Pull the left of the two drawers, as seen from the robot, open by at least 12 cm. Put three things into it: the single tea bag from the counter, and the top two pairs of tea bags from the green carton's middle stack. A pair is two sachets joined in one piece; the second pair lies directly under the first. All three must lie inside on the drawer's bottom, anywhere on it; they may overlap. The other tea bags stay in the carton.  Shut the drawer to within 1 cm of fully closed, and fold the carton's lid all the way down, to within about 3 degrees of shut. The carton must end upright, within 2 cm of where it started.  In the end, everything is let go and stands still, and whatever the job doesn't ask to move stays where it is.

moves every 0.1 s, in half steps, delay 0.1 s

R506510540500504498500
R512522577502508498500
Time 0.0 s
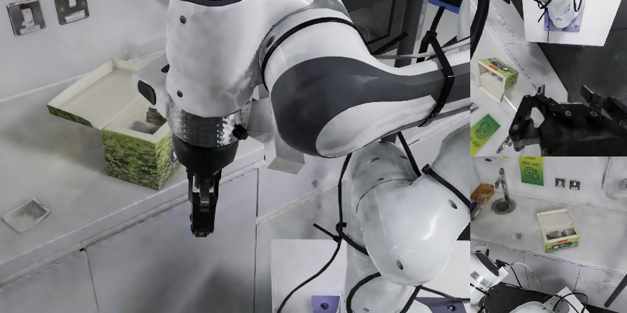C536 R487627392492596527504527404087e608579405

R519534627504512496500
R527542663504514496500
R530546677504514498500
R532548680504514498500
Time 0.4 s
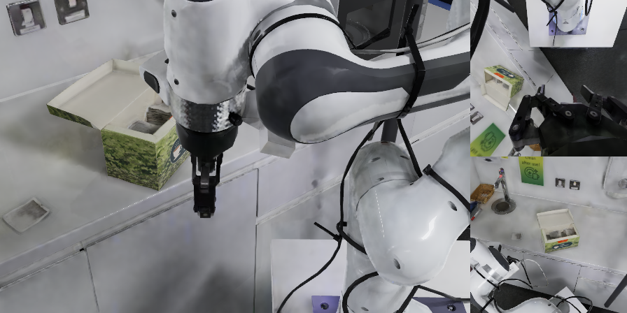C536 R490632411498596528497528404087e609581405

R530548679506514500500
R530550677506512500500
R528550675506512500500
R528550675506512498500
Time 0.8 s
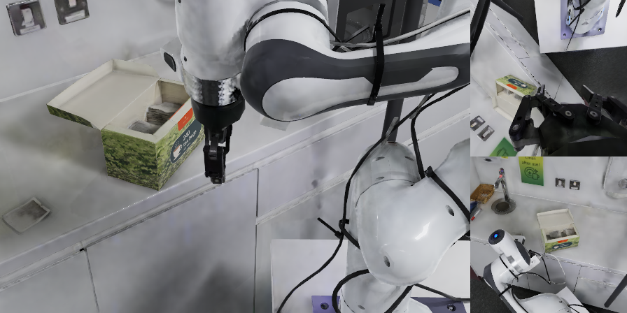C536 R495639438503595530489530405087e611582402

R530550673508512498500
R530552673510512495500
R532560668512512493500
R535566664514512491500
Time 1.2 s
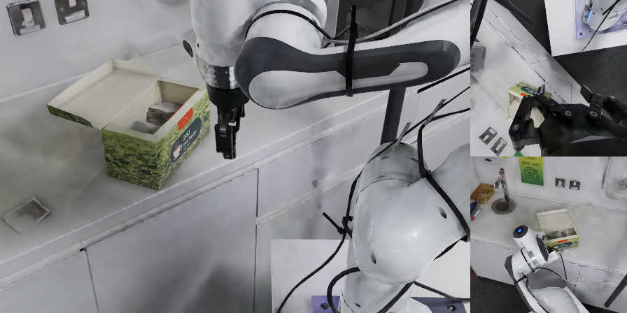C536 R500647463507594533481533408087e608580399

R543572660519510489500
R549578654523510487500
R556584645527508486500
R562588639529508486500
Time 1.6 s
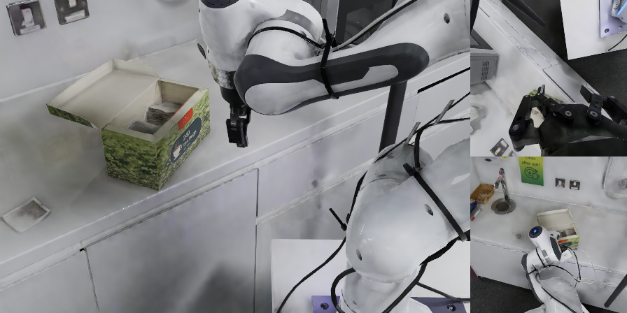C536 R507657486514590542478544413087e598574397

R567592630533508486500
R571596624535508488500
R571600618535508488500
R569602616535506488500
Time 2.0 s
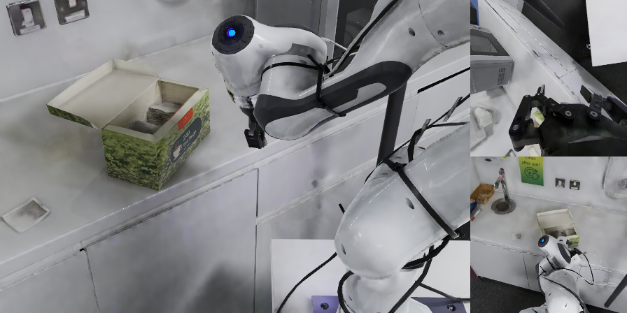C536 R519670505523579557479561424087e585568399

R560600611533506488500
R552600607531504488500
R538594604530500490500
R526586603528498490500
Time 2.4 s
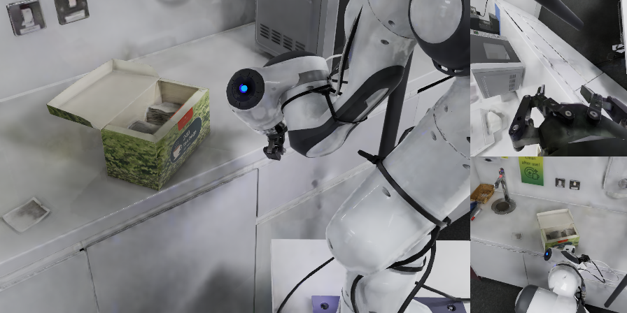C536 R529683519529565570482576437087e568563409

R516582599528496490500
R511578596526496493500
R511572592526496491500
R511566588526496491500
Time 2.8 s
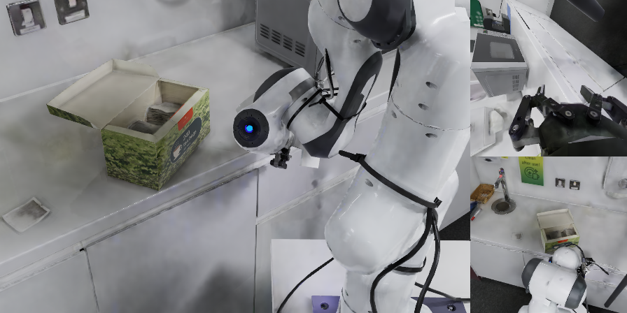C536 R532694530530554578488584447087e553564425

R506546566520496493500
R499526546514496497500
R492508529508498500500
R489494521508498502500
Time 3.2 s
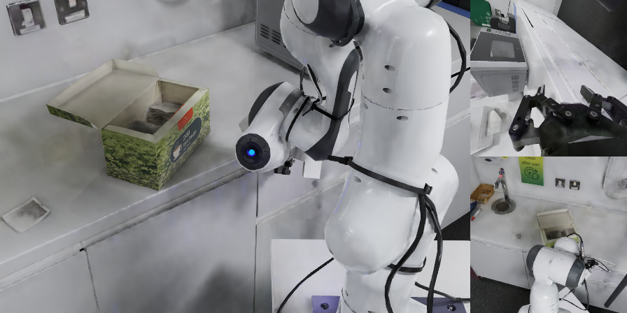C536 R534701536532549581491587451087e543567434

R491488515506498502500
R493490512506498502500
R494492508
R496496506
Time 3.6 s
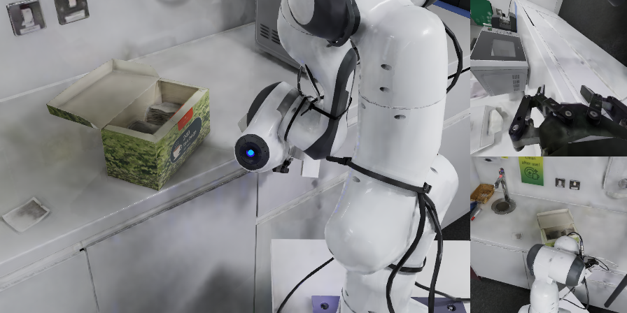C536 R533700538531547582491588453087e542567435

hold
hold
hold
hold
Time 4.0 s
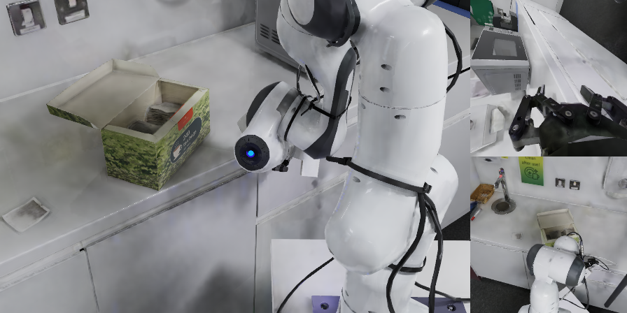C536 R533699538530547583491588454087e541568436

R499512510
R495520522
R495520522
R489520527
R487516525
R483512525
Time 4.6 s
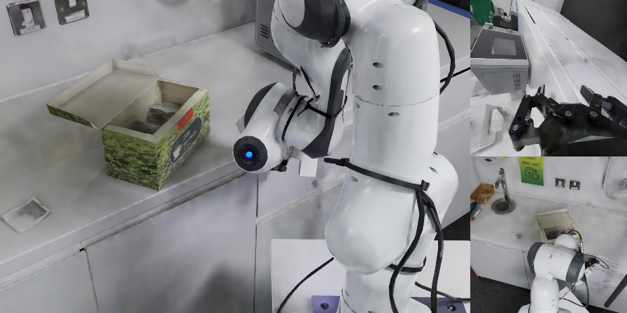C536 R532701542531546583491589455087e539569438

R487510517
R487510513
R489512511
R490512509
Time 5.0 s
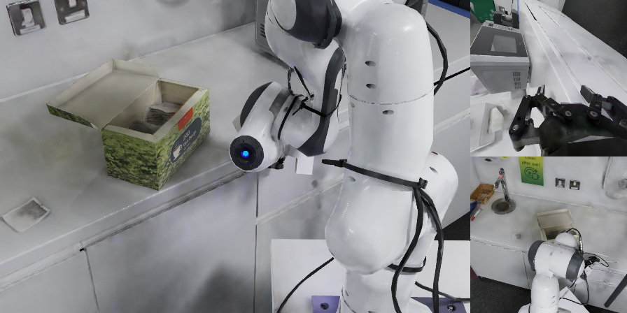C536 R530701545530545584492589455087e536570440

R492516504494502502500
R496518500492502504500
R496520498492502504500
R498520498492502504500
